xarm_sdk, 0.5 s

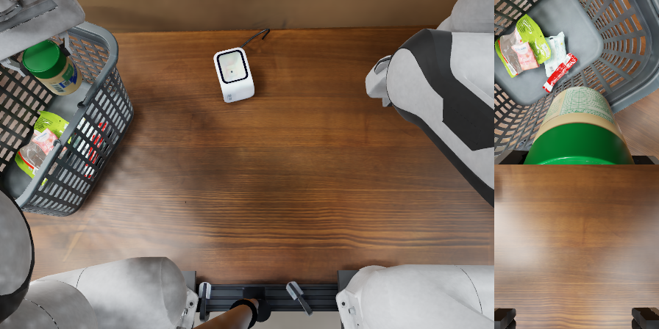R 335 -257 339, 0 2 -100, -2 -100 -2, 78. L 405 391 379, -25 -16 -96, 50 -87 1, 65. Camera 26 26 902, 32 2 -95, 0 -100 -2
right.set_servo_cartesian([335.4, -257.3, 338.5, -178.6, -0.2, -0.9])
right.set_gripper_position(850)
left.set_servo_cartesian([404.8, 391.3, 378.5, 179.2, 17.2, 29.6])
left.set_gripper_position(712)

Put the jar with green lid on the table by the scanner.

left.set_servo_cartesian([401.7, 323.0, 387.3, 180.5, 18.3, 26.8])
left.set_gripper_position(655)
